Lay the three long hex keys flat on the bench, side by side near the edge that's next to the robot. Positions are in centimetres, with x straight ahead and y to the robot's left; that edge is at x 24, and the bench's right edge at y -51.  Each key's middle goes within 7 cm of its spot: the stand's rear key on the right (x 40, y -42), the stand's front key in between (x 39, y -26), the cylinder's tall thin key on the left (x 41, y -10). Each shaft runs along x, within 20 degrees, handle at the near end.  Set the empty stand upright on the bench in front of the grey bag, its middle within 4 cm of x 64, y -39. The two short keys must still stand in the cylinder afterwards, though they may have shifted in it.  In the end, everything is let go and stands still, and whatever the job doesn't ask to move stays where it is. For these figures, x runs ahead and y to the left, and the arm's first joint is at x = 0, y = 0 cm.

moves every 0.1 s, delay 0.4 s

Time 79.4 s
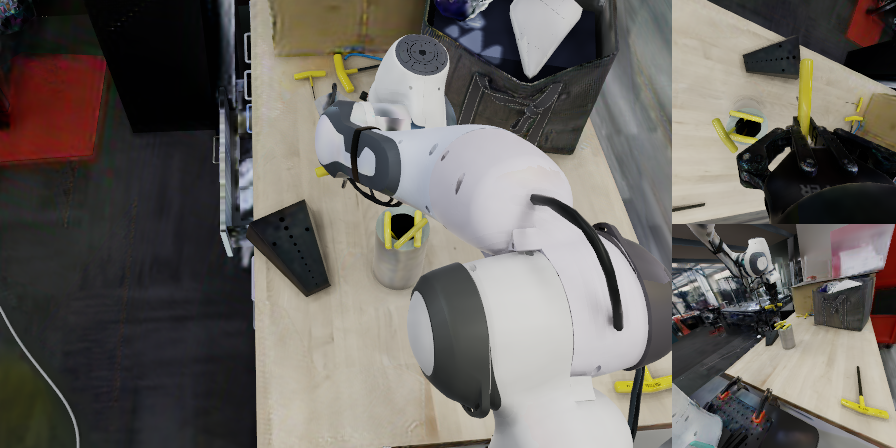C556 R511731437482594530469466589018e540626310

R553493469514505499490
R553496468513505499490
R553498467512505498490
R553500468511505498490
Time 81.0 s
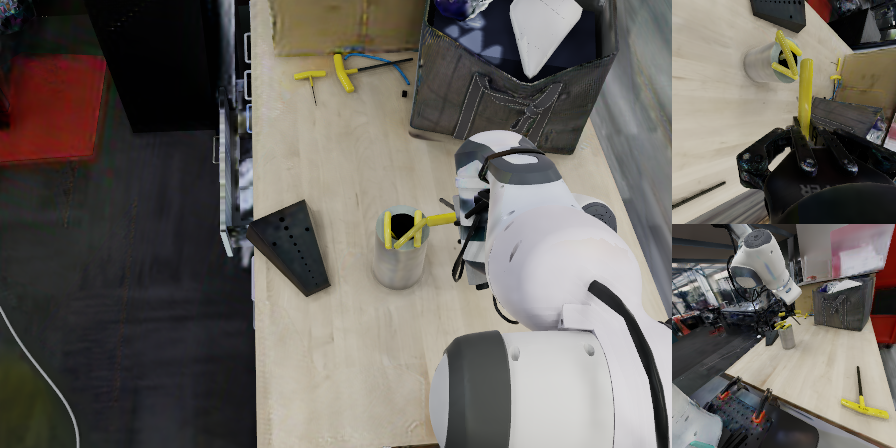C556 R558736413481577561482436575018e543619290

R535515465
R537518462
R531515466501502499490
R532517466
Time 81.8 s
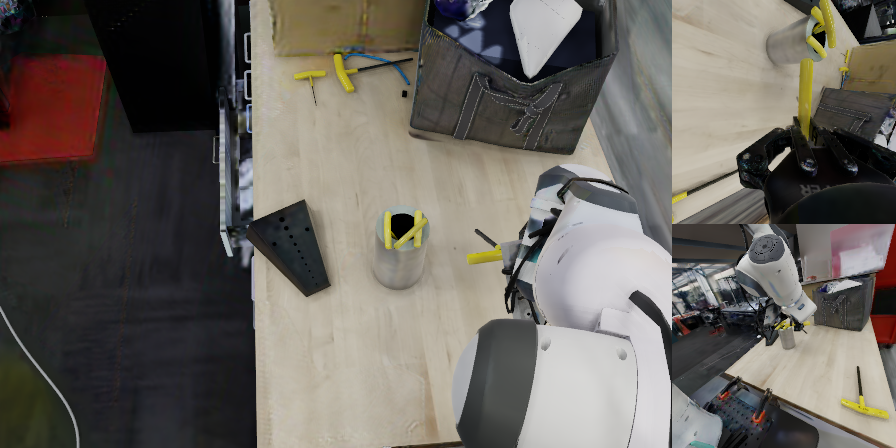C556 R576746399481575563482434573018e547619289

R533523466
R536526464499502500490
R530523468
R530524466
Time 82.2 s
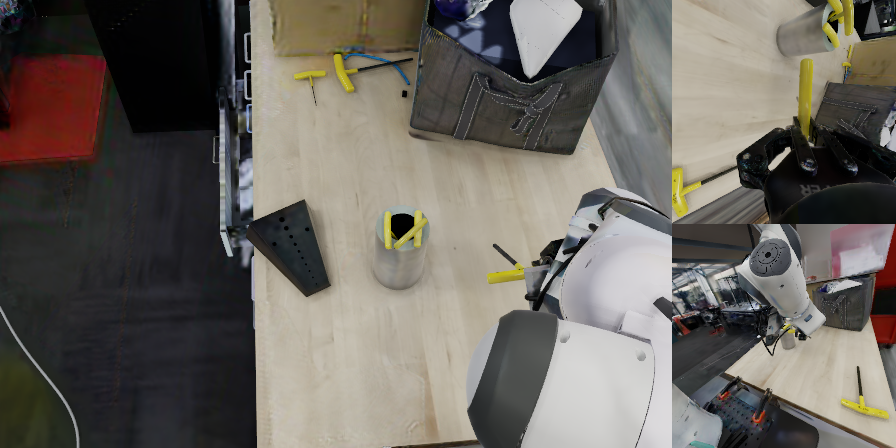C556 R584750392481574565482432571018e549619289

R531526465499501500490
R533528462
R528524467
R526528466
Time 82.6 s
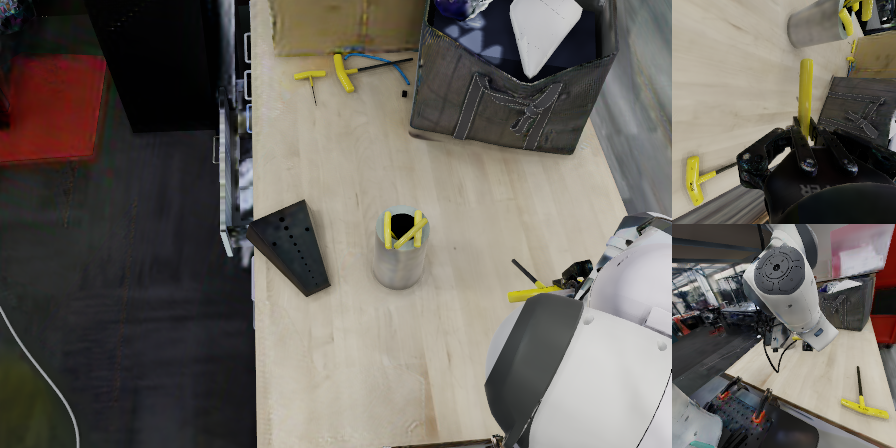C556 R592754386482573566483432571018e552619290

R523532465
R520531468
R517537467
R513542466
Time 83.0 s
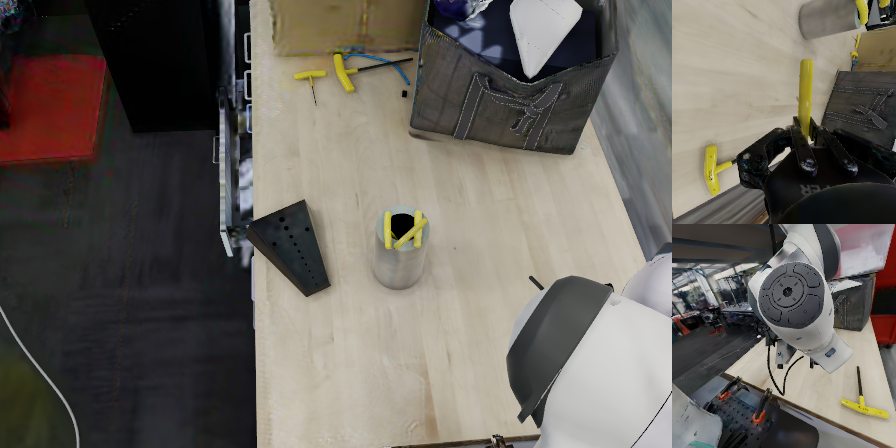C556 R600760379482572567484430570018e557621293

R509535473
R509538472
R510541472
R509533476
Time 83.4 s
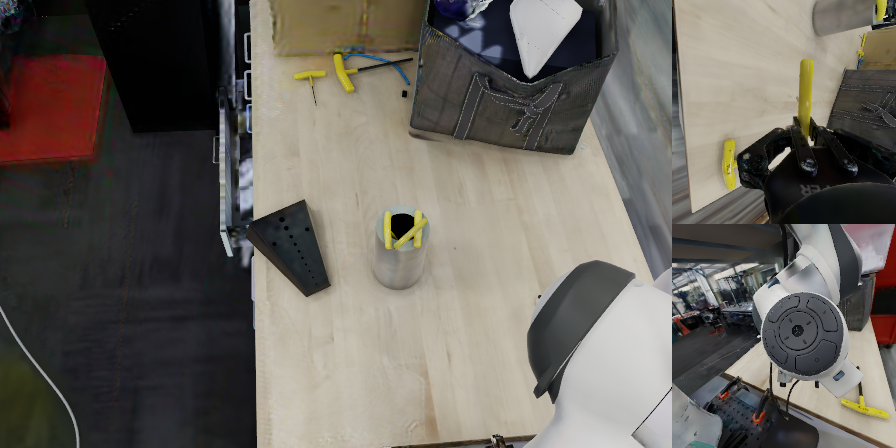C556 R605768371482572567483431570018e562623298

R508539474
R506544473496501500490
R504547473495501500490
R502543475494501500490
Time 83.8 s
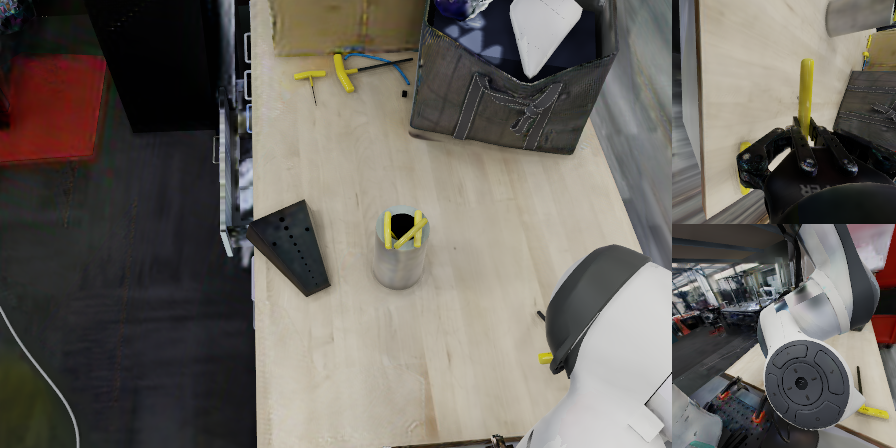C556 R607775367481571568483429568018e567626303

R501541477493501500490
R499538479493500500490
R499535481494500500490
R499532481494500500490
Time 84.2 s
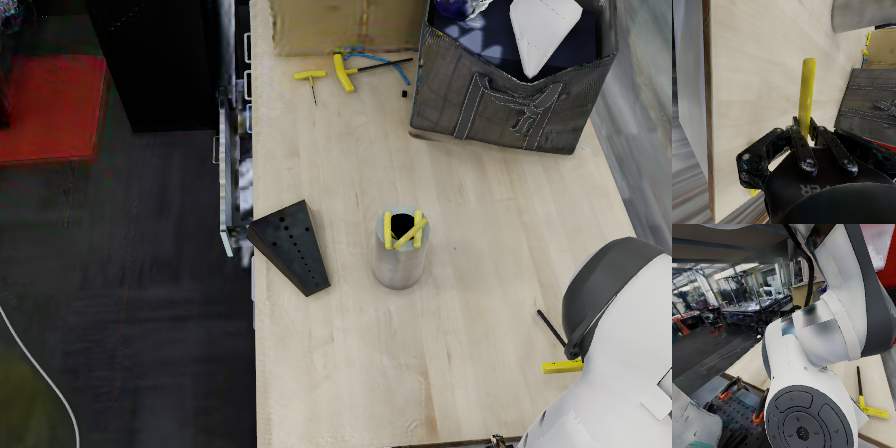C556 R609782365482569570483428567019e571630307

R499530481494501500490
R499528481495501500490
R499527482495501500490
R499526482495501500490
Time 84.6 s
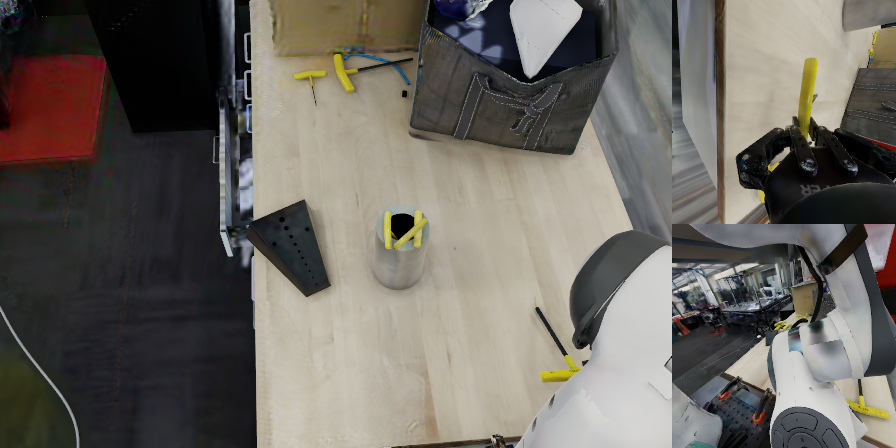C556 R609787364482570569483428568019e575633311

R499523482495501500490
R498519483495500500490
R498516484495500500490
R498514484495501500490
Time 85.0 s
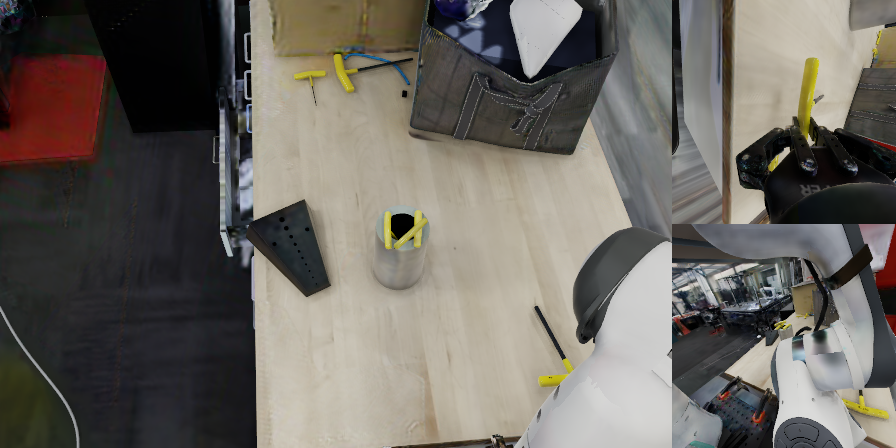C556 R609791363482570569483429568020e576636313

R498513484495501501490
R498512485495501501490
R498511485496501500490
R499509487496501500490
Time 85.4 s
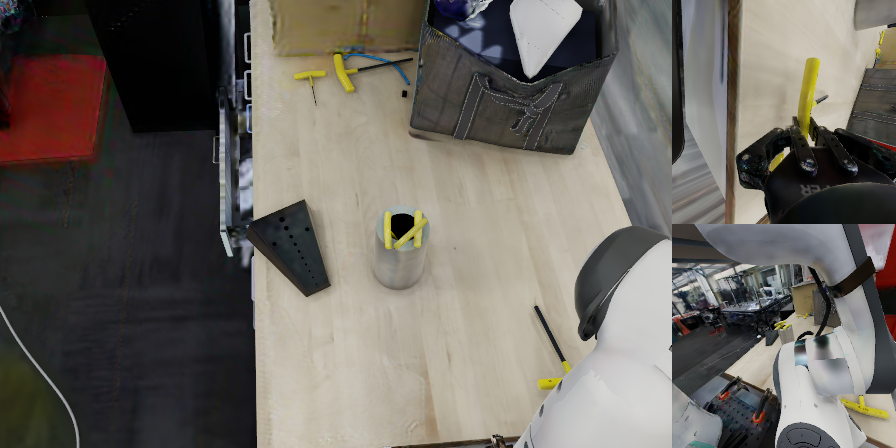C556 R609793363482570569483429568020e577637315

R499506490497500500490
R500502494
R499499497
R499497500
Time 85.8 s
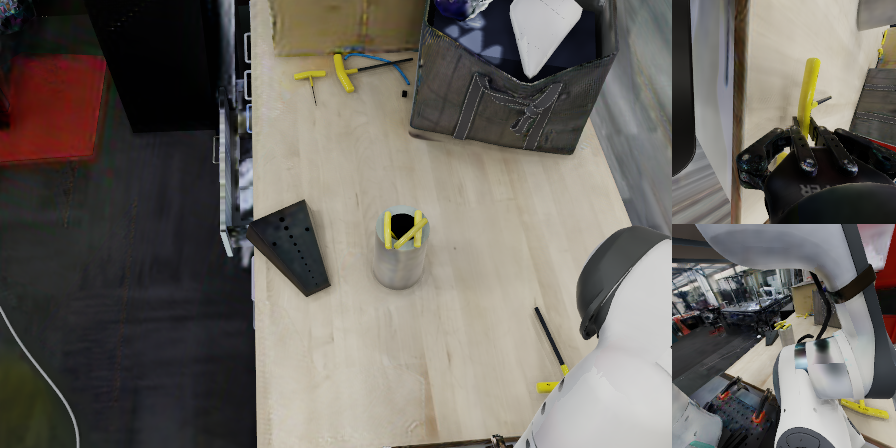C556 R609795360482572567484430570019e578638315

R499497501
R499497501
R499496501
R499496501
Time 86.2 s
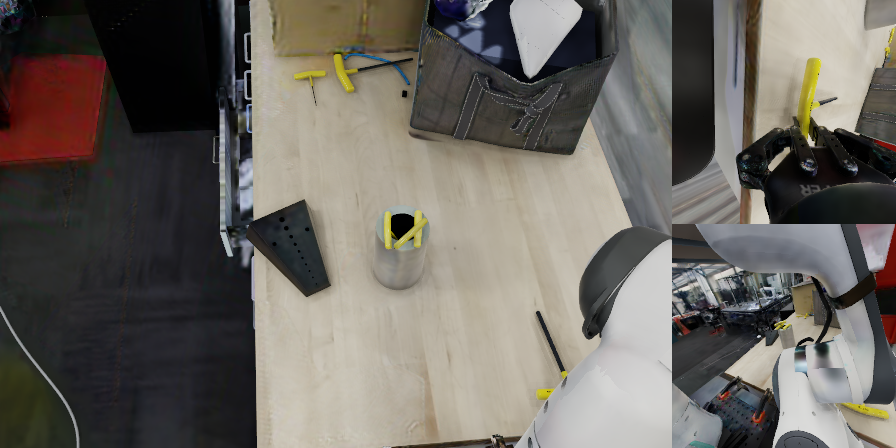C556 R609797359482573566484432571019e579639315

R499496501
R499496501
R499497501
R499497501
R499497501
R501494497501501500540
R502492492501501500540
R504481485500501500540
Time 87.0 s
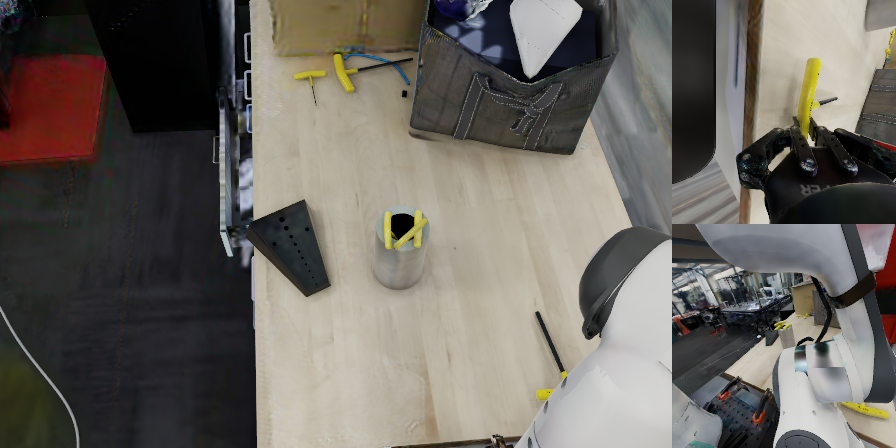C556 R609797358482573566483432571019e579639315

R507472479500501500540
R500460483500499499540
R492451490500498499540
R475461500498494498531
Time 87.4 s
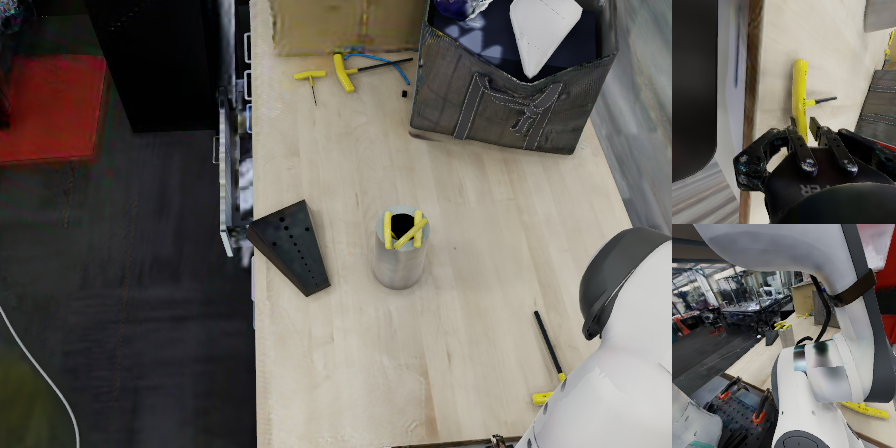C556 R608796358482573566483432571032e578637314

R461474507497490497522
R455487509496489496512
R449497510494487496500
R449502510494485495500
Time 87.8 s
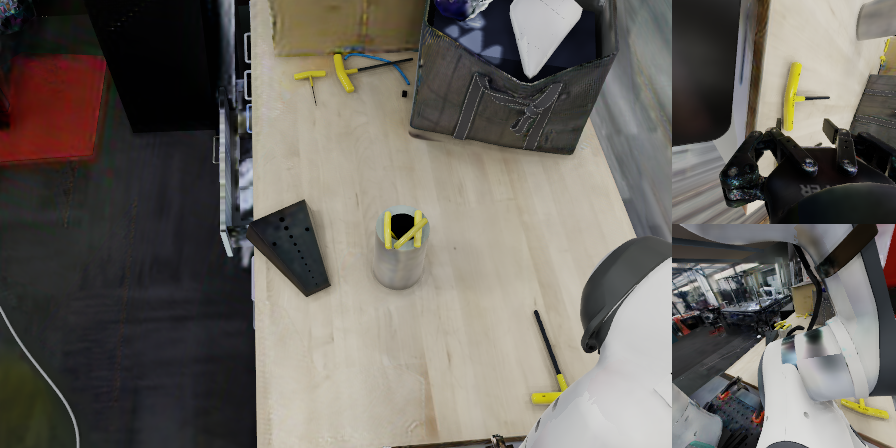C556 R609787353481574564478433571071e574631307

R452504510495485495500
R452504511495485494500
R453504511495485493500
R454504511496486493500
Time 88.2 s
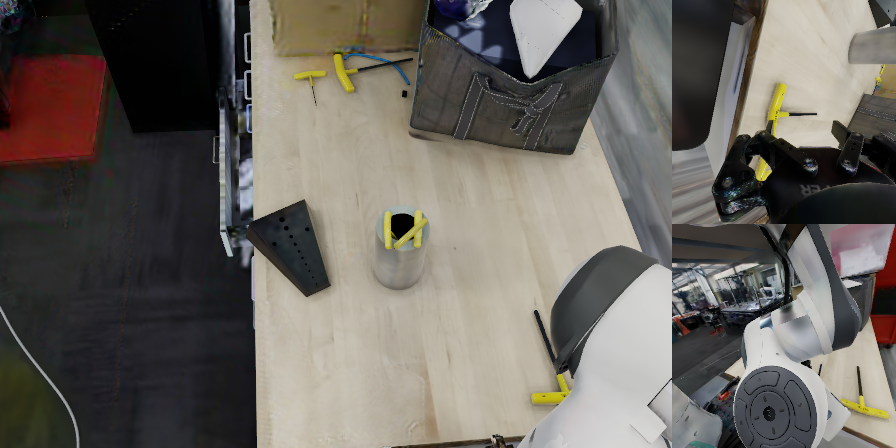C556 R597781356477577559466437570089e566625301

R453503512496486493500
R452504511496486493500
R454504511496486494500
R453504511496486494500
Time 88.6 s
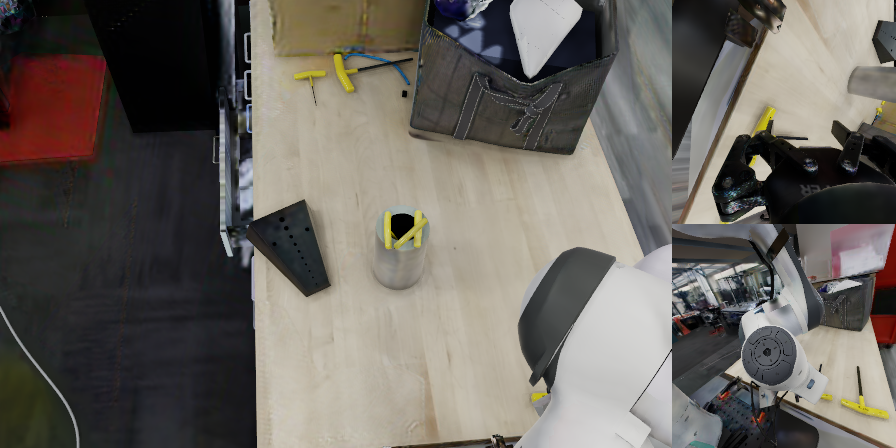C556 R581782359472583549449444565089e559624302

R452505511496486494500
R453505511496487494500
R452505512496487494500
R451505513495488494500
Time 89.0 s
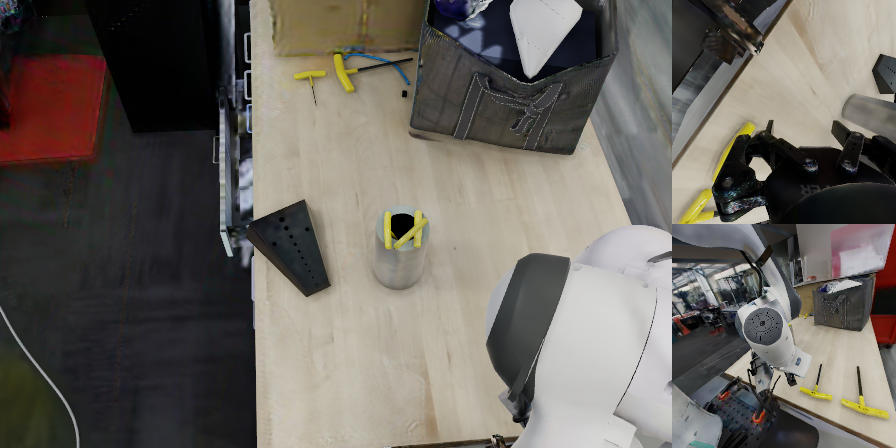C556 R568783362470587540434451557089e553623303

R453505515495489495500
R451506516495488495500
R451507515494487495500
R452509514494487495500
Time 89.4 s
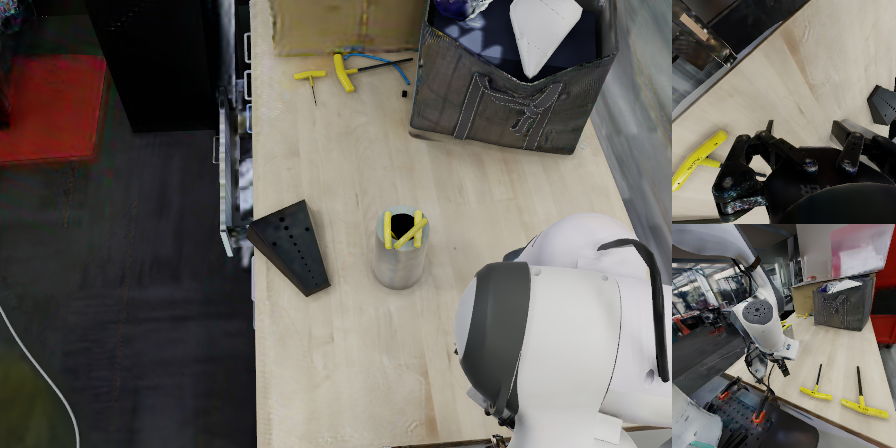C556 R554784364471590531421459546089e548623305

R452512514493487494500
R451514515492487494500
R453516514492488494500
R452517517492488494500
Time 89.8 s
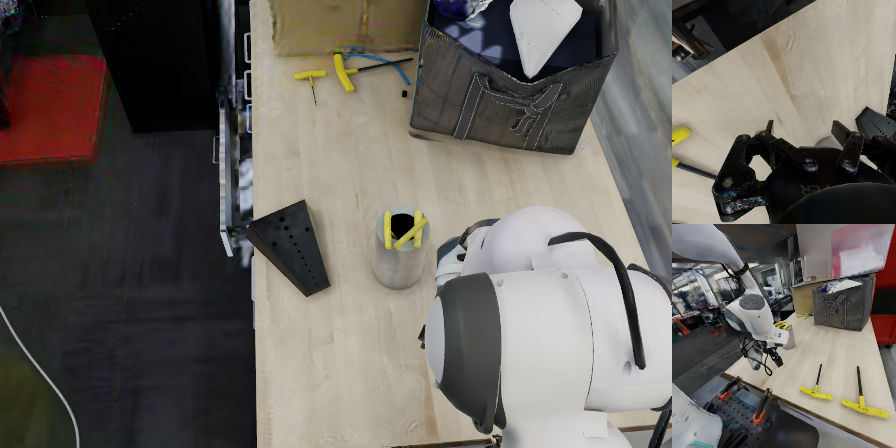C556 R543783368472593525413465535089e543623305

R453518518492487494500
R456518518492488494500
R459519521492488494500
R461520523492488494500
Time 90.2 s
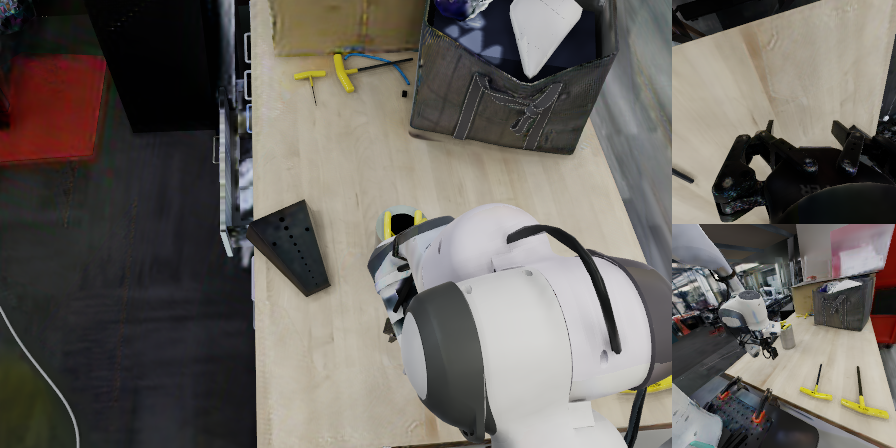C556 R529782372476596516406473521089e538624307

R463520522491489494500
R464521525490489494500
R465521527490488494500
R468521528490488493500
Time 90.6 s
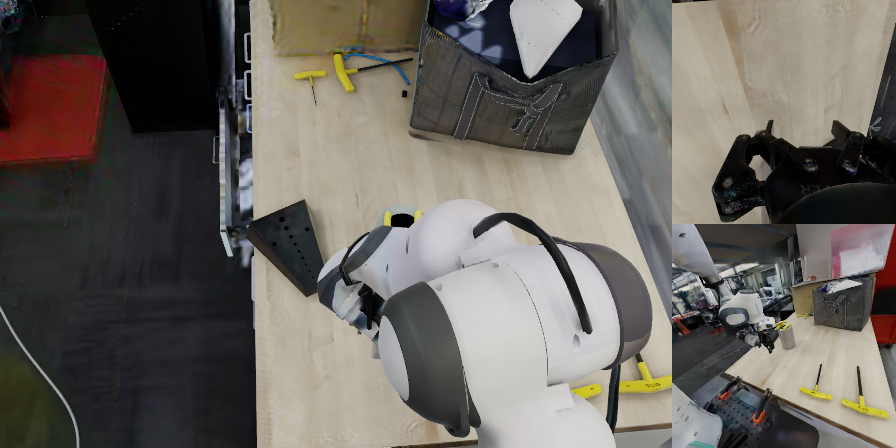C556 R516782379481598509402480505089e533626310

R470521531490488493500
R472522534490488492500
R473522536490488491500
R475523538490488491500
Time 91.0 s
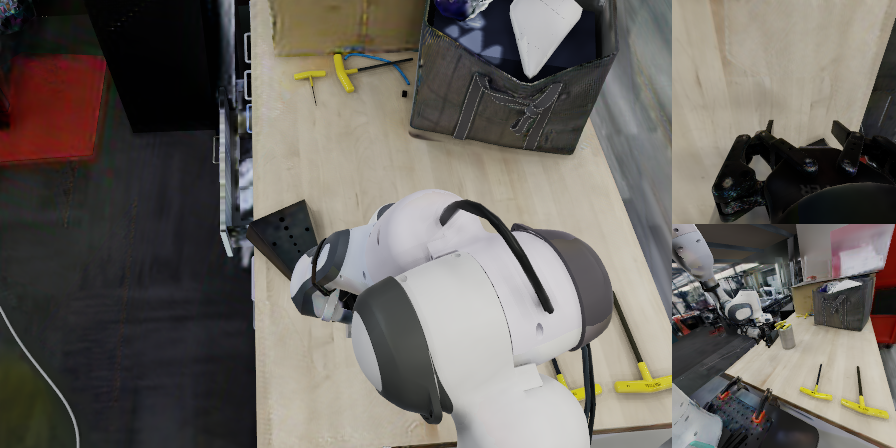C556 R504783388486599503402487489089e527630315

R475523540490488490500
R477524539490488490500
R484523530491491491500
R487523526492493492500
